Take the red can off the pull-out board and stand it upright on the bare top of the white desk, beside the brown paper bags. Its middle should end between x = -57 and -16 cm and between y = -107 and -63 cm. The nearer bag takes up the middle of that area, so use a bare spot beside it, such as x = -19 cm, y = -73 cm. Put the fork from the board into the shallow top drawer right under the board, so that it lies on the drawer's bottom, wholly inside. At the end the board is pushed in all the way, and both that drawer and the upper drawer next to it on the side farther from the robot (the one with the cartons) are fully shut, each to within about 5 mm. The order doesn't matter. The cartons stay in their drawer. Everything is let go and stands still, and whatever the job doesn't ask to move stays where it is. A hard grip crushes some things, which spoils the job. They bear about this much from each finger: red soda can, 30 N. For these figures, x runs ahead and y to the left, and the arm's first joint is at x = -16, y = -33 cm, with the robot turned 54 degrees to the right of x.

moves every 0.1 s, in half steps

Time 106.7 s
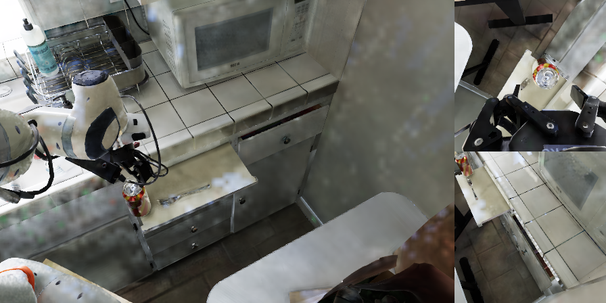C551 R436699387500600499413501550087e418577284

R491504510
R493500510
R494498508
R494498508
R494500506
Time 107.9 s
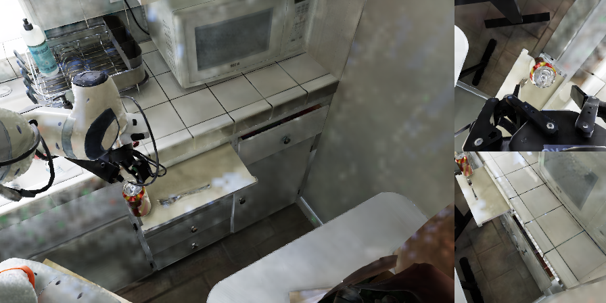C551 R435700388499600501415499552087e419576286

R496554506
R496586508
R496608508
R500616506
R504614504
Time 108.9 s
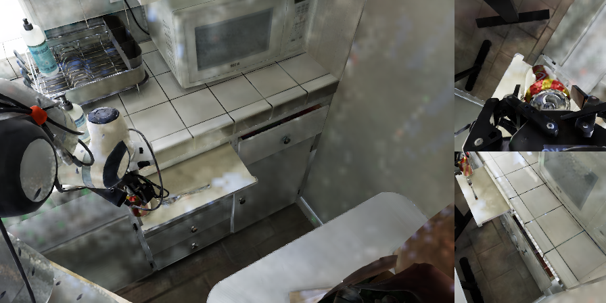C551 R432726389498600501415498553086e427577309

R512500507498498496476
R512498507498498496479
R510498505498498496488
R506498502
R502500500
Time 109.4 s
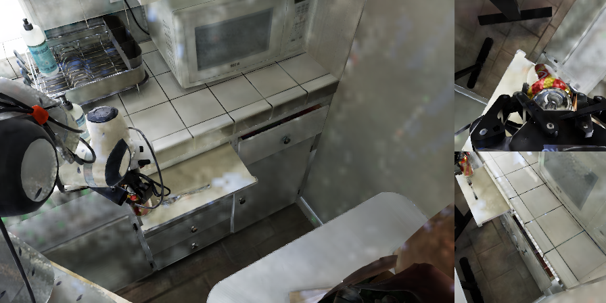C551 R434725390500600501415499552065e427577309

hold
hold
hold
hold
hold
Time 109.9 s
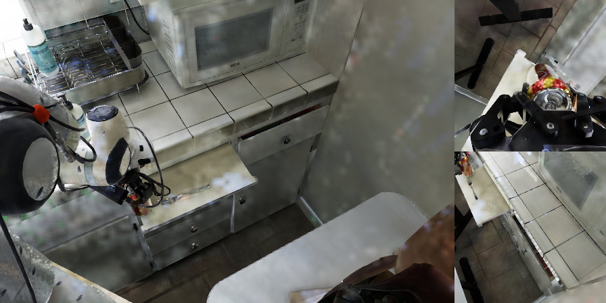C551 R434725390500600500415500552065e427577309

hold
R502484496
R502468494
R504452492
R504438492
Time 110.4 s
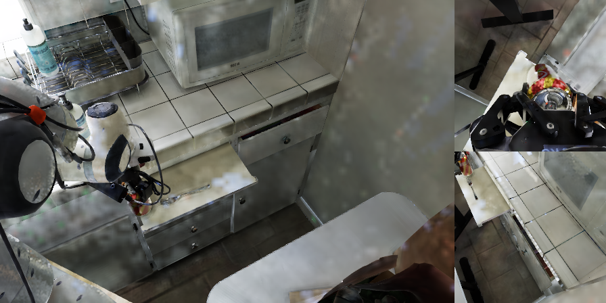C551 R434723390500600498415501552065e426577308

R502438492
R500444492
R498460492504498504500
R494474492504496504500
R492484494504496504500
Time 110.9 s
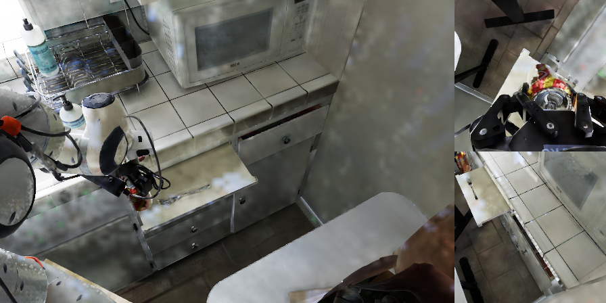C551 R435717389502600498415502553065e423576301

R492490494504498504500
R492492494504498504500
R492492494504498504500
R494492492
R496494492
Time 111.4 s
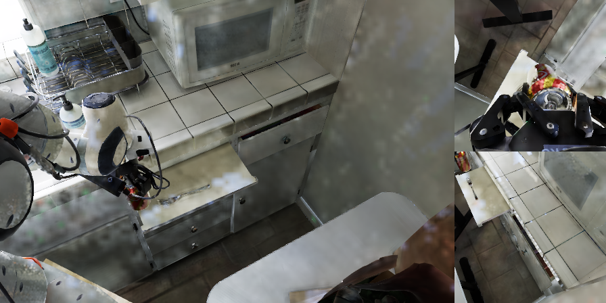C551 R435716389500600499415500552065e423576300

R500496492
R500498494
hold
hold
R500502504
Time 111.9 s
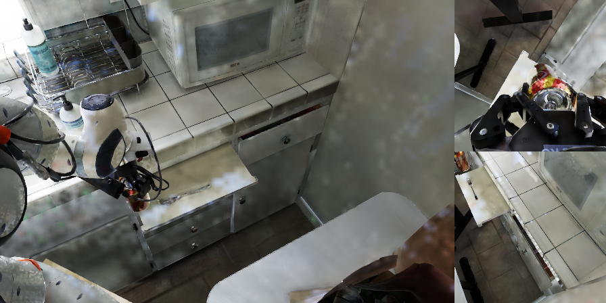C551 R435715388500600500414500552065e422576297

R500502504
R500502504
R500502504
R500502504
R500502504
R500502504
R500502504
R500502504
R500502504
R500502504
R500502504
R500502504
R521504491
R541504476
R581504448
R611504422
R636502401
R646498388
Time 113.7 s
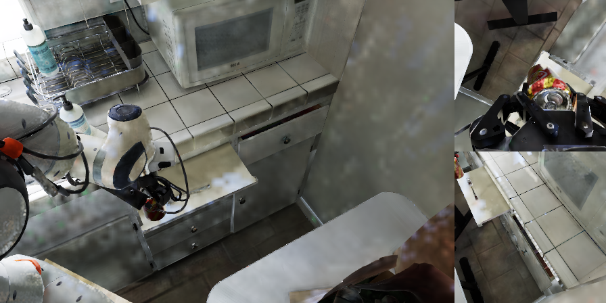C551 R450717379497600499415498553065e424576295

R651496382502496496500
R649494380502496494500
R647494382502496494500
R645496384502496494500
R643498386500494494500
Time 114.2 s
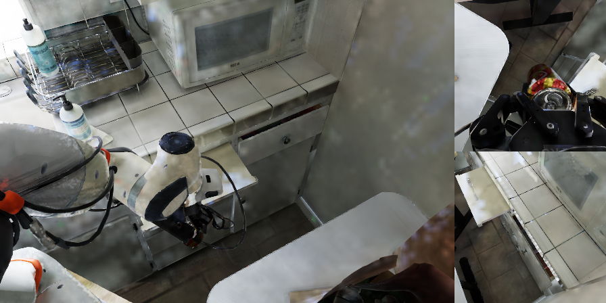C551 R479717360497600500416498554065e426576290

R642500388500494494500
R640510390500496496500
R644518394
R642540402496496498500
R639562408494494498500
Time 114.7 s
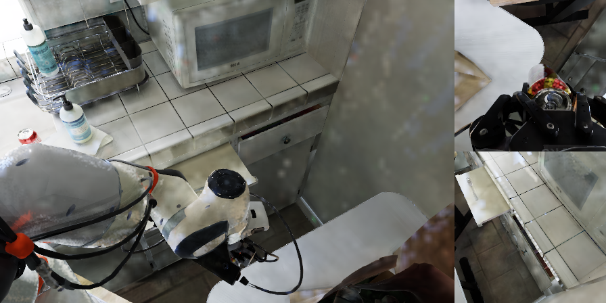C551 R502719342499600503416497554065e431576290

R608594430494494498500
R577620452492494500500
R543632476494496502500
R525634491494496502500
R514614501494496500500
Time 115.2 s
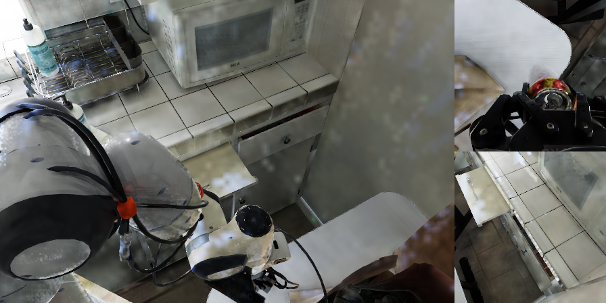C551 R515738331500600501415499553065e452581308

R510596505496496500500
R510570507
R510552505
R510528505
R508512506
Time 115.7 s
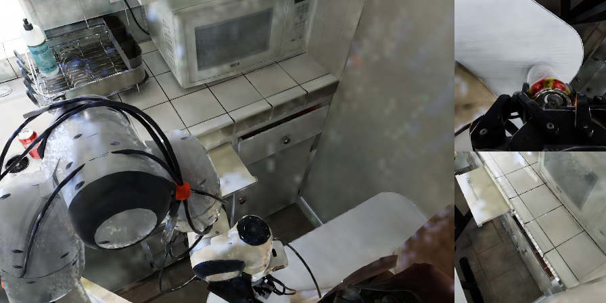C551 R516750331499600499415500553065e464587317

R506504506
R502504506
R502504506502498500522
R502504506502498500522
R502504506500498500521
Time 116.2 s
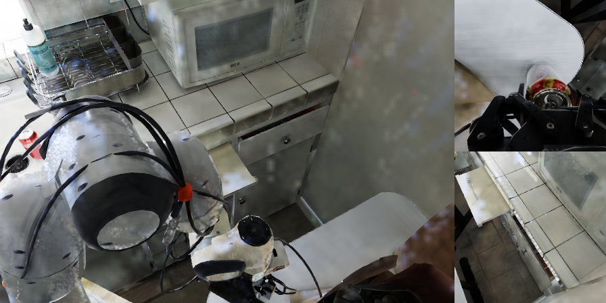C551 R516751332499600500415499552079e465588317

R502502504500498500512
hold
R500496502
R500496500
R500496500
R498496500
R498496500
R498496500
R498496500
R498496500
R498496500
R498496500
R498496500
R498496500
R498496500
R498498498
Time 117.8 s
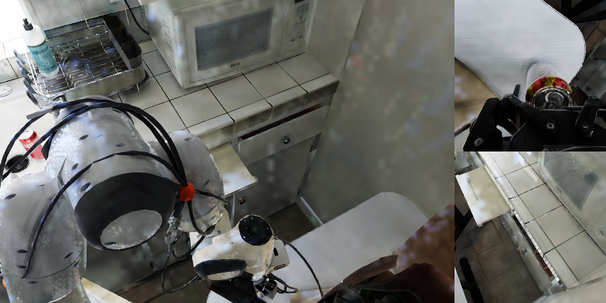C551 R517751332500600500414500552087e465588317

R496498498
R496500498
R496500498
R496500498
R498500498
R498498498
hold
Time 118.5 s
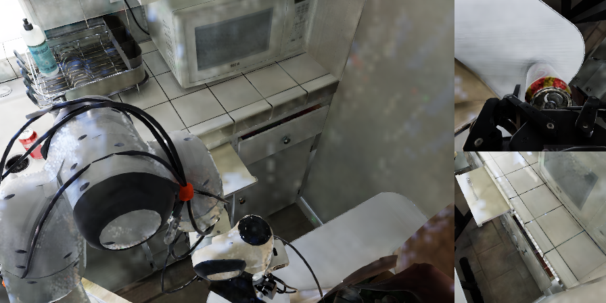C551 R517751332500600500414500552087e465588317

hold
hold
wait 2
R500478502
R502454504
R502422508
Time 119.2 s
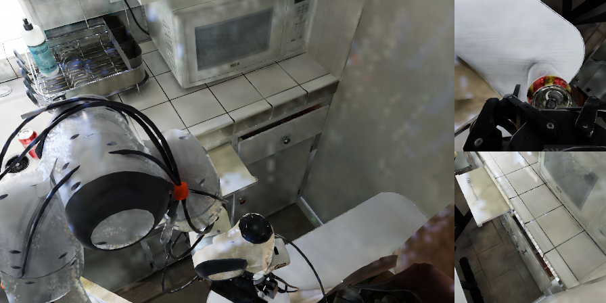C551 R517749332500600499414500551087e463587317

R501398512
R493388524
R482386533504506500500
R459412560504516500500
R439440585504526500500
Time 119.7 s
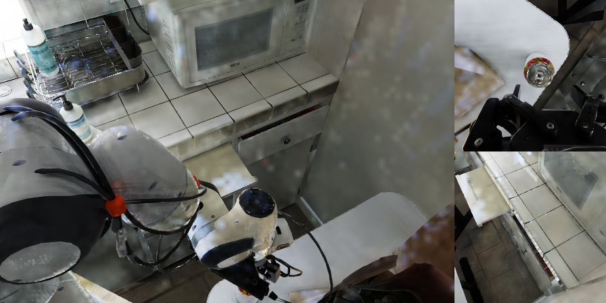C551 R516730338500600500415500553087e448579305

R418470612502534500500
R405492631500538500500
R400504641498540500460
R402512643498542502460
R408518641498540502460
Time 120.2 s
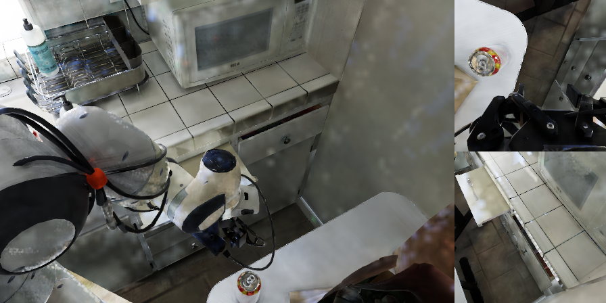C551 R497727362500600501429499571071e441577306

R414524643498540502460
R420532650498540502469
R421538656498540502478
R425544652498538504487
R430546646498536504500
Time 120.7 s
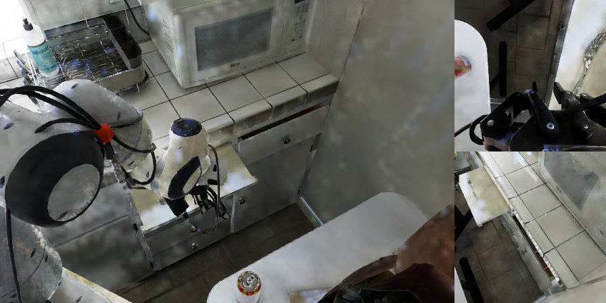C551 R480729386502600502446500584035e440580316

R441546627498530506500
R450542611498526506500
R463538586498522506500
R472532569496518506500
R481526547496514506500
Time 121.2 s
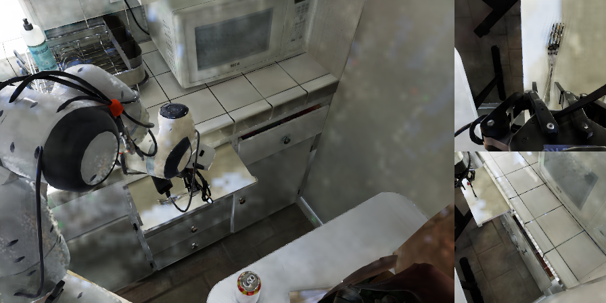C551 R473733401502600501456500590035e441583327

R488522533498510506500
R491518524498506504500
R491518520498506504500
R491516518498506504500
R491516518498504504500
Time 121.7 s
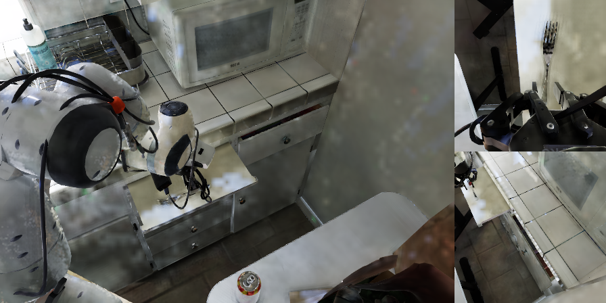C551 R472734403502600501458500591035e441584329

R493516516498504504500
R495514514
R498508508
R500502502
hold
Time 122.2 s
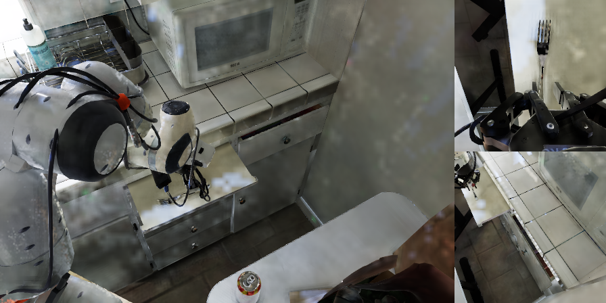C551 R471736405500600500460500592035e442586332

R500496496
R500494496
R500494496
R500494496
R500496496
R500496496
R500496496
R500496496
R498496496
R498496496
R498498496
R498500496
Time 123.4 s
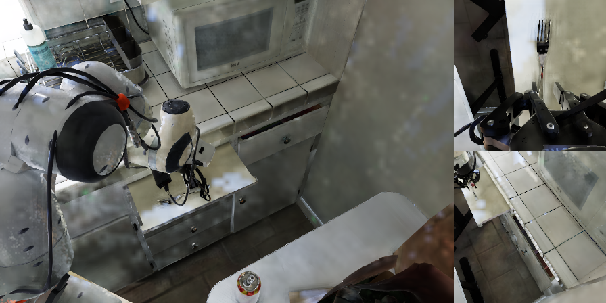C551 R471735405500600500460500592035e442586332

R498500496
hold
hold
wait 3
R498506500
R496512498
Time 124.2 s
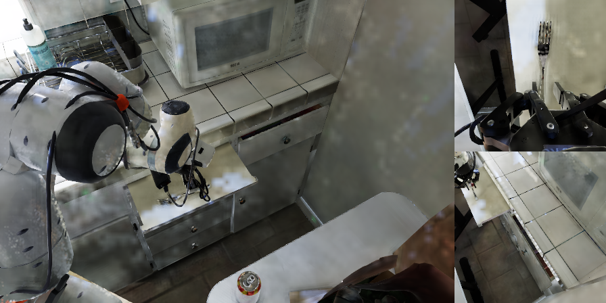C551 R471736404500600500460500592035e442586331

R494516498
R496516500
R496518502
R496522504
R494526504
